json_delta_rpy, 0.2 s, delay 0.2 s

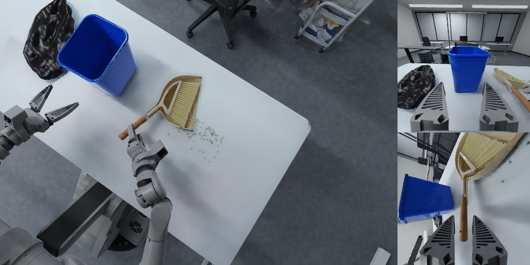R 377 -21 86, 39 68 -62, -23 -58 -78, 54. L 335 263 180, 93 2 -37, 2 -100 1, 119. Camera 364 -351 1104, 15 10 -98, 56 -83 0

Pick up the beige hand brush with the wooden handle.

{"right": {"position": {"x": 3.8, "y": 4.1, "z": -5.7}, "rotation": {"roll": -0.2, "pitch": 0.0, "yaw": 0.0}}}
